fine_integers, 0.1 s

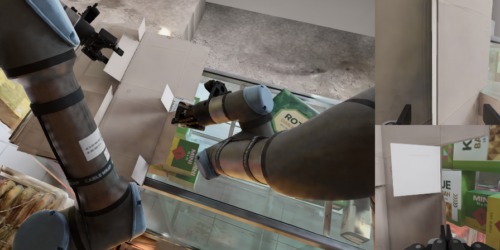R 447 192 36, -4 75 -66, 4 -66 -75, 2. L 601 469 71, 5 -71 -71, 4 -70 71, 87. Camera 5 -2 811, 49 17 -86, 32 -95 0
44743,19198,3625,-22929,-651,244,175,60110,46852,7146,23525,740,340,8682

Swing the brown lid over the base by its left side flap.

44745,19197,3625,-22934,-666,254,13,60063,47260,6748,23549,723,378,8730
